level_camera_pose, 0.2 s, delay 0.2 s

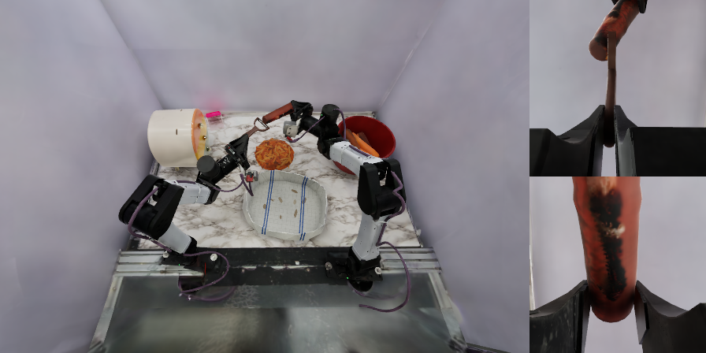R 110 597 652, -76 6 64, 6 -99 15, 40. L -65 612 506, 76 -18 62, 15 98 11, 9. Camera 853, 0 87 49, 100 0 0
R528649413424506564506401515040 L484653377576482562515598511009

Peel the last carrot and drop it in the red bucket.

R533651412429509570509403521000 L485652380581480555519598507000
